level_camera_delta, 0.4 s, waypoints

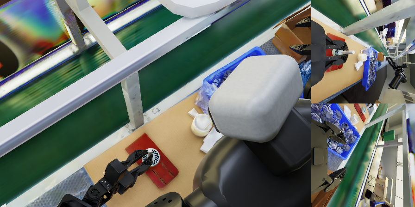R 482 897 637, -76 57 31, 36 -2 93, 92. L -25 1002 233, 62 46 63, 71 0 -70, 13. Camera 1127, 0 92 39, 100 0 0

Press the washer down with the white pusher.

R410507424499477496500 L465493468488521542493
